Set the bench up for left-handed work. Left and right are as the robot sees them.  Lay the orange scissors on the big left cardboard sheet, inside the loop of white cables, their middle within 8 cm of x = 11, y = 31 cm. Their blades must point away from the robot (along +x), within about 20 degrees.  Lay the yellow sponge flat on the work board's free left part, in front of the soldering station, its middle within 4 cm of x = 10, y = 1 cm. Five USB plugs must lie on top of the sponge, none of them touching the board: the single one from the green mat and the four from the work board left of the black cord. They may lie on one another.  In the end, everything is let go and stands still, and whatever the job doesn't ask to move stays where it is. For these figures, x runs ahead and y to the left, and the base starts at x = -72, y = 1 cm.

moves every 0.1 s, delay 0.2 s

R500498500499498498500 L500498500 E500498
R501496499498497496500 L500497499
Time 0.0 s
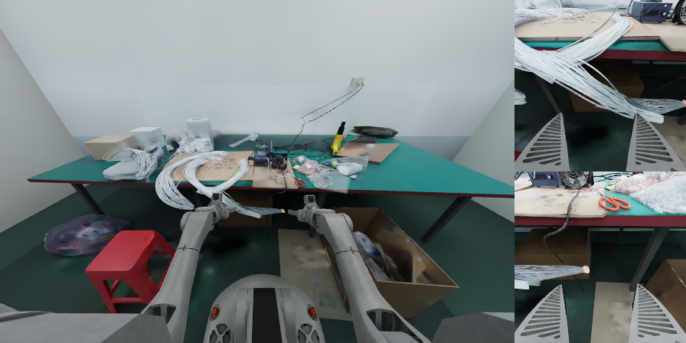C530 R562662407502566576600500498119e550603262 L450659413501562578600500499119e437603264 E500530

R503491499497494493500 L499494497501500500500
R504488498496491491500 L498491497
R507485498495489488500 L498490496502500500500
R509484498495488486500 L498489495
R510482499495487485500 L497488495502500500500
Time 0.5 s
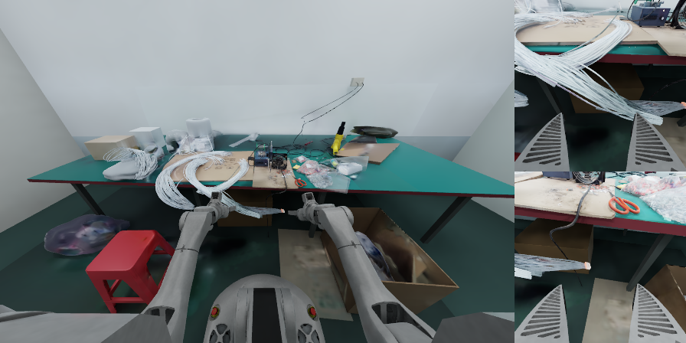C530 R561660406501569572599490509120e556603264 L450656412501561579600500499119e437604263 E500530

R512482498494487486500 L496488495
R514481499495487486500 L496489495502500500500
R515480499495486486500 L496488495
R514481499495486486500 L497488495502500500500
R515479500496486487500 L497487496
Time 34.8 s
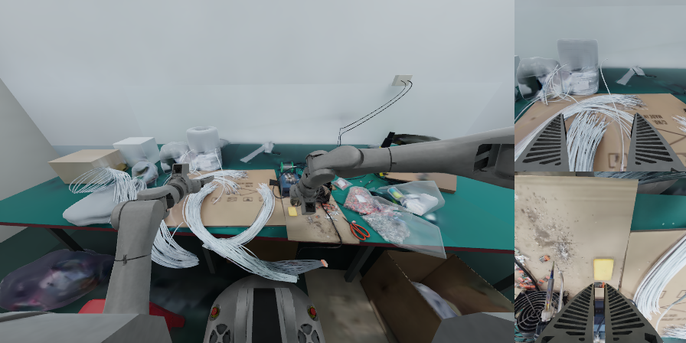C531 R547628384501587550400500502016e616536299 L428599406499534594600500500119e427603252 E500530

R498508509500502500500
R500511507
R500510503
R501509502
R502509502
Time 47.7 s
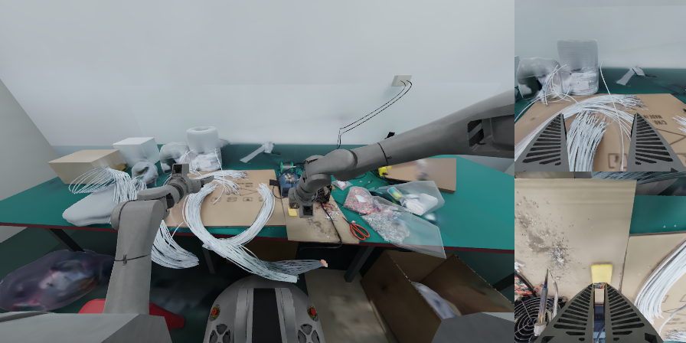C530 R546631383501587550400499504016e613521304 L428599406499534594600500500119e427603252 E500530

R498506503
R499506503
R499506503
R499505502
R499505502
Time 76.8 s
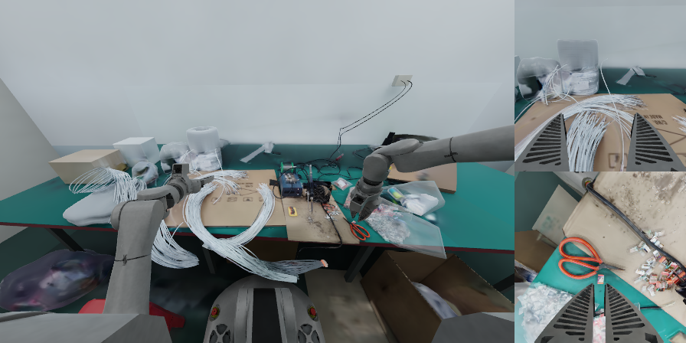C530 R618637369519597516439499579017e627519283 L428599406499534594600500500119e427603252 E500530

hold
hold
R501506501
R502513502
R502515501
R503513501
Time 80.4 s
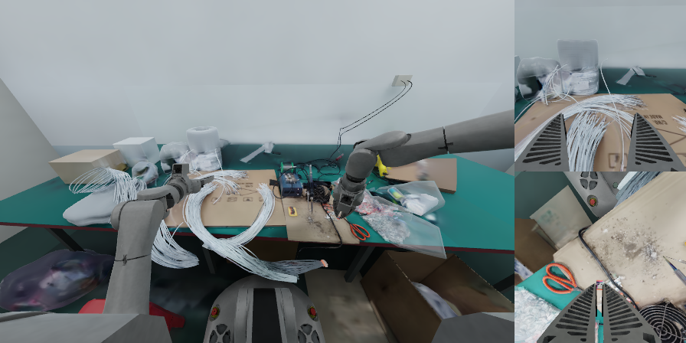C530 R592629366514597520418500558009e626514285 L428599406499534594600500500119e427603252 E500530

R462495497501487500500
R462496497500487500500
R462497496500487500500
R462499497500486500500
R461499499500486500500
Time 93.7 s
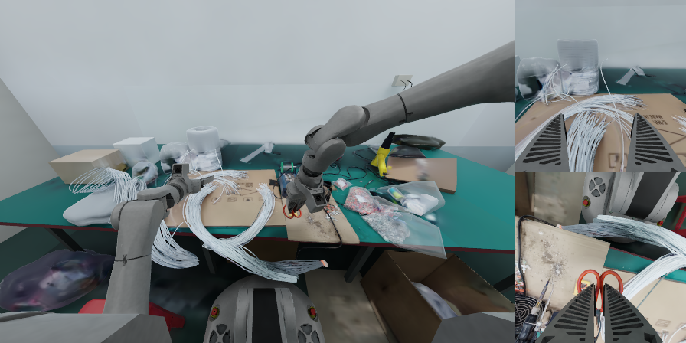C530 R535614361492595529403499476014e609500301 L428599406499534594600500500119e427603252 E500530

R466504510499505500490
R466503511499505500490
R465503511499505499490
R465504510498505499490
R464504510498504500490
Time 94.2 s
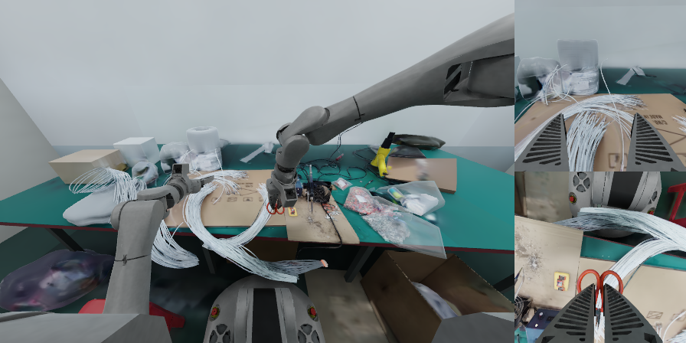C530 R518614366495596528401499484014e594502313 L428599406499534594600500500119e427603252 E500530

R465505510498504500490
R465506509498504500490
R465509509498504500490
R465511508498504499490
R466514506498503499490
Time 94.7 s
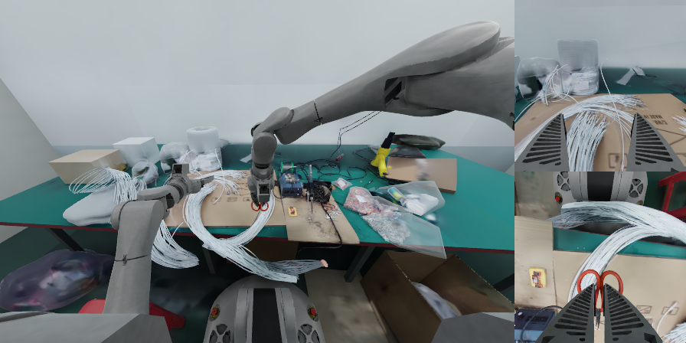C530 R501616372497597526400499491014e577507320 L428599406499534594600500500119e427603252 E500530

R466517505498503500490
R468522504498503500490
R470524503
R481517499
R486514498499501500490
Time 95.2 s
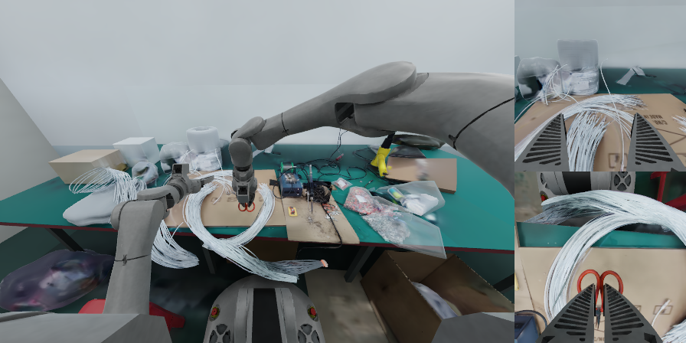C530 R486623377499597524400499497014e560517323 L428599406499534594600500500119e427603252 E500530

R487514501
R490511500
R493509500
R494509501499501500490e490504498
R494511501e489506498
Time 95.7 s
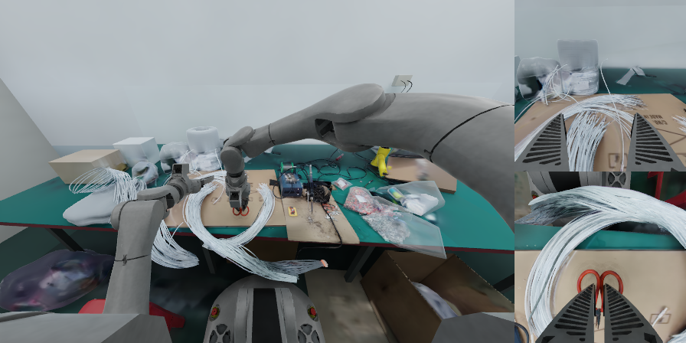C530 R479629378499597523400499498014e552524323 L428599406499534594600500500119e427603252 E500530

R493510501
R496508500
R498508500
R499507501
R499507500
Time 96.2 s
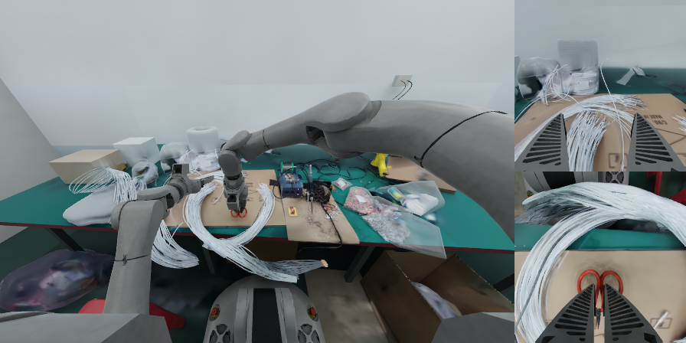C530 R477633379499597523400499499014e548527322 L428599406499534594600500500119e427603252 E500530

R500507500
R500507501
R500507501
R500506501
R501504500500500500514
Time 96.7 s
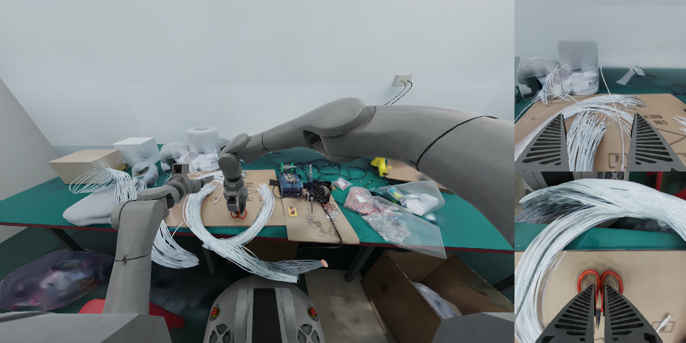C530 R477636379499597523400499499014e547529321 L428599406499534594600500500119e427603252 E500530

R501503500500500500509
R501502500500501500507
R501501501
hold
hold
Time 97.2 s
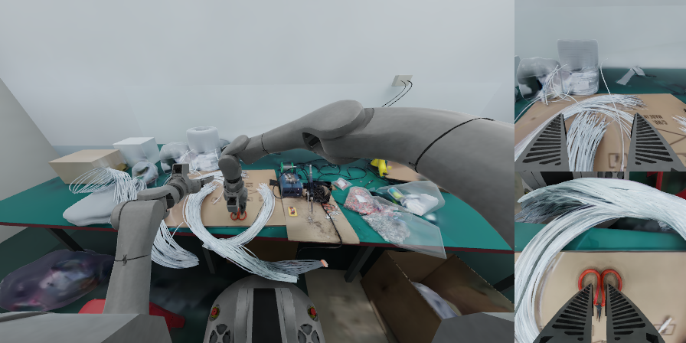C530 R476637379499597523400499499022e547529321 L428599406499534594600500500119e427603252 E500530

hold
hold
hold
hold
hold
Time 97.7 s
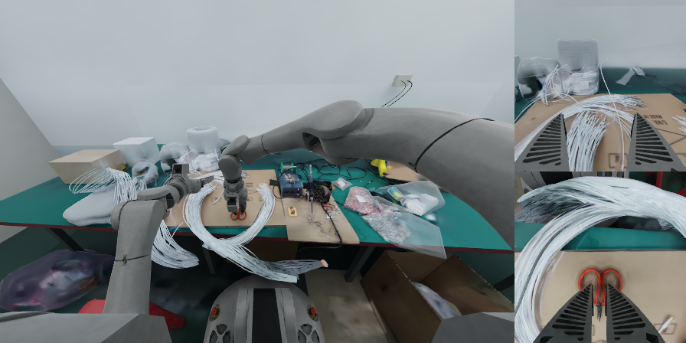C530 R477637379499597523400499499022e547529321 L428599406499534594600500500119e428603252 E500530

R500492498
R500484497
R500472495
R500466493
R502462489
R504461486
R504466488
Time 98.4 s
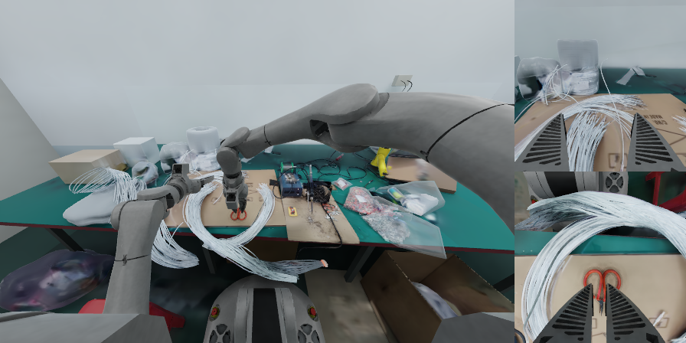C530 R478628375500598522400500500022e550522322 L428599406499534594600500500119e427603252 E500530

R504472491
R501483496
R499491500e500489498
R498496501e498493499
R498497502
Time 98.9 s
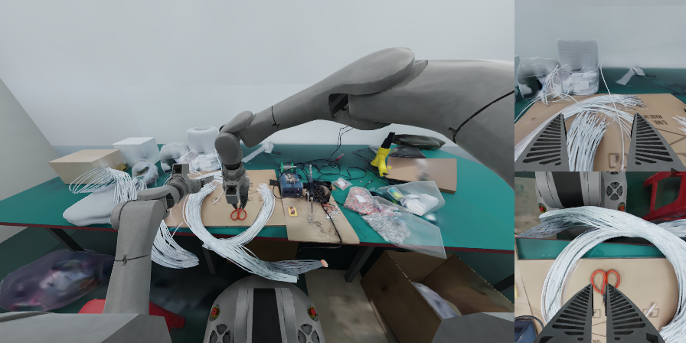C530 R480617369499598522400499500022e556512322 L428599406499534594600500500119e427603252 E500530

R498498501
R498498500
R498498501
R499499500
R499499500
hold
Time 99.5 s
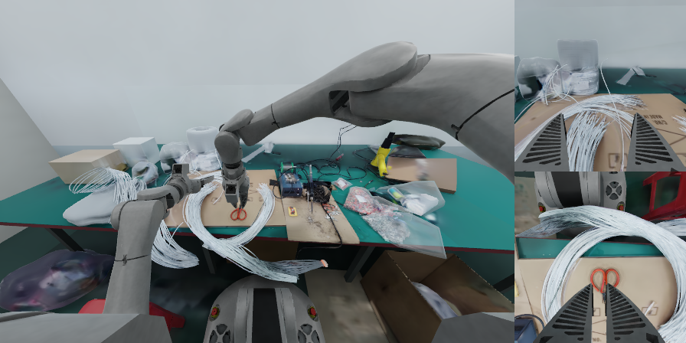C530 R479616370499597523400499500022e555510322 L428599406499534594600500500119e427603252 E500530

hold
hold
hold
hold
hold
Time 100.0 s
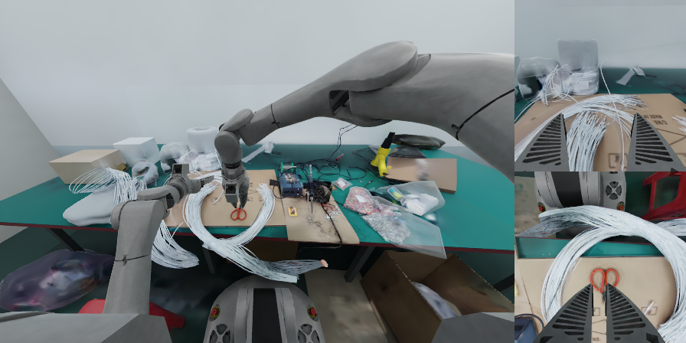C530 R479616370499597523400499500022e555510322 L428599406499534594600500500119e427603252 E500530

hold
hold
hold
hold
hold
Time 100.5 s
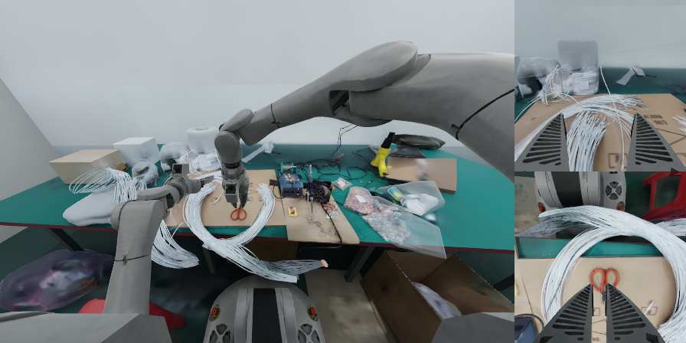C530 R479616370499597523400499500022e555510322 L428599406499534594600500500119e427603252 E500530

hold
hold
hold
hold
hold
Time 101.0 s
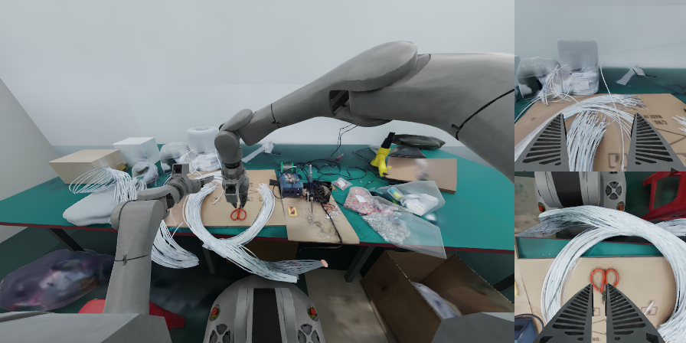C530 R479616370499597523400499500022e555510322 L428599406499534594600500500119e427603252 E500530

done
